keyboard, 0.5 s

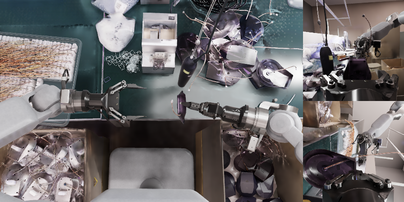R 99 757 159, -95 19 27, -21 -98 -6, 5. L -24 759 164, 100 5 -1, -1 5 -100, 88. Camera 951, 0 98 22, 100 0 0

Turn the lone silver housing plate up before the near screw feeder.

R> a22 r4 w3 e1 j9 x5
